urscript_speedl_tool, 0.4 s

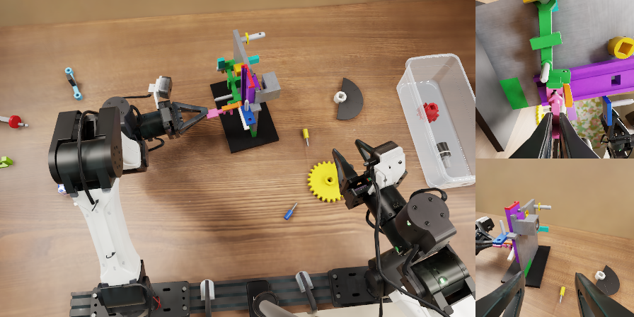R 196 650 274, -40 14 90, 91 0 41, 44. L -85 788 428, 96 0 28, 6 -98 -20, 7. Camera 891, -1 93 37, 100 1 0

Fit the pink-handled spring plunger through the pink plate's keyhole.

speedl(in_tool([0.000, 0.000, 0.000, 0.00, 0.00, 0.00]), a=5) # right
rq_move(134) # right
speedl(in_tool([0.001, 0.000, 0.004, 0.00, 0.00, 0.02]), a=5) # left
rq_move(244) # left
